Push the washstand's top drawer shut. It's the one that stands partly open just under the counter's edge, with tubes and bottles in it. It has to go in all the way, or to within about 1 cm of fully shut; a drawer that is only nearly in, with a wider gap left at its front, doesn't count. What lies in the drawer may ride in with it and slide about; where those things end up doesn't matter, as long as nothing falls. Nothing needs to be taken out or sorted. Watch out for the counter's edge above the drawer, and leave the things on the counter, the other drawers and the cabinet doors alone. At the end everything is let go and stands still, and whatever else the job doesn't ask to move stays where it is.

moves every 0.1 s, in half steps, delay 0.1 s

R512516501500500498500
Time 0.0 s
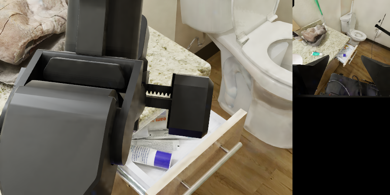C547 R496592337513563576599500483086

R524532503499500496500
R546558506497502493500
R560578508498502491500
R570594510498502489500
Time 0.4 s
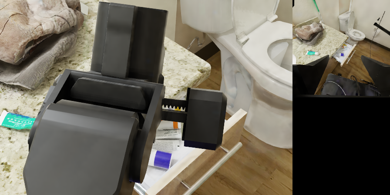C547 R502600338516564575598497482086

R571598512498500489500
R571598514499498487500
R570600516497496487500
R569602520496494489500
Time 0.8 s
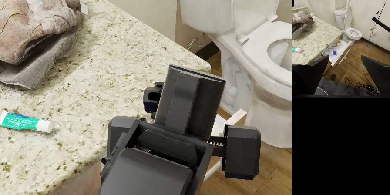C547 R517620340521563574598490482086

R567602522496494489500
R567602522496492489500
R566604524496490489500
R562606525496488489500
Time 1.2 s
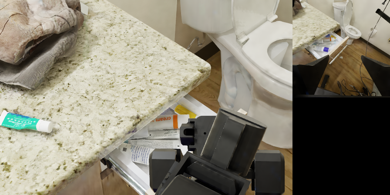C547 R531641344522564574598482487086

R561604529498488489500
R555602529498488489500
R551594530498486491500
R541576528498488491500
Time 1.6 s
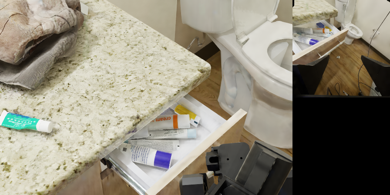C547 R543662349520564574597476495086

R533562526500490492500
R520542519499492496500
R513528513499494498500
R506510508
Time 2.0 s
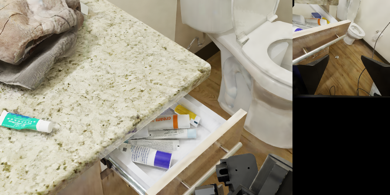C547 R548674353517564575596472501086

R499502504
R497498503
hold
R497510503
R494522507500496498500
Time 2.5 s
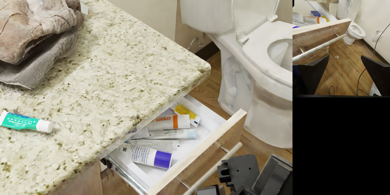C547 R549675354517564575596472502086

R488530516500494500500
R482532523500494500500
R474522531500492500500
R470512534502490500500
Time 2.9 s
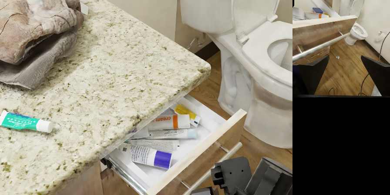C547 R546681357514564575596472506086

R469502538502490500500
R467502537500488500500
R461500542500488498500
R454498549500486498500
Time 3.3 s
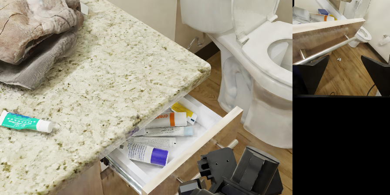C547 R540682364509564576595472512086

R446500557500484500500
R440500562500482500500
R440500564500482500500
R438500564500482500500
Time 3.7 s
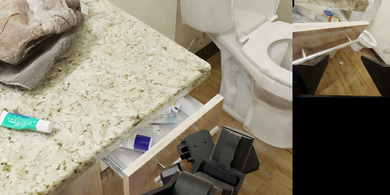C547 R530682375501564577593472523086

R443500559500484500500
R446498557500486500500
R454498549502488500500
R462498539502490500500
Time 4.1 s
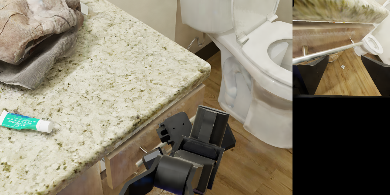C547 R519683387493564576590471532086

R476500523500494502500
R486502515498496501500
R492502506
R497500503
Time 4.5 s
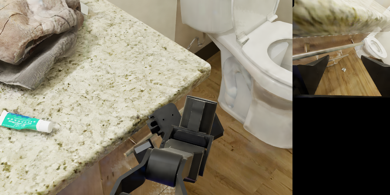C547 R514683391489564576589472536086

hold
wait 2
R508498492502502499500
R519496482502504499500
R538490461500510500500
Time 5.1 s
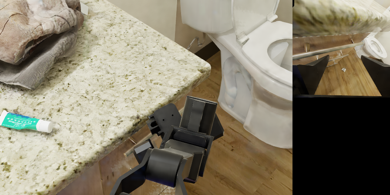C547 R515683391490564576589472535086

R551482450500514500500
R549474450500514500500
R543468457500512500500
R527472471500508500500
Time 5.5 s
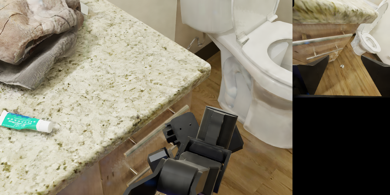C547 R524679382497564577592471528086

R519480482
R508490492
R505498497
hold
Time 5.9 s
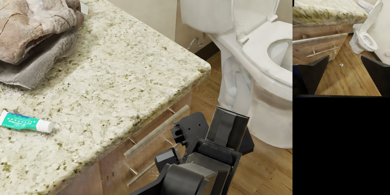C547 R528675379499564577593472525086

hold
hold
hold
hold
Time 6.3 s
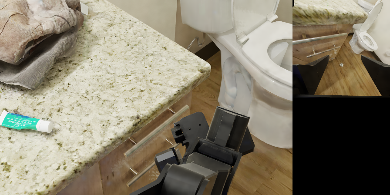C547 R528675378499564577593472525086

hold
hold
hold
hold
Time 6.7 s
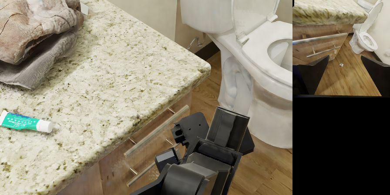C547 R528675379499564577593472525086

hold
hold
hold
hold
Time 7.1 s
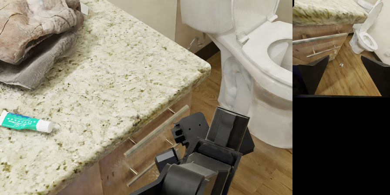C547 R528675379499564577593472525086

done
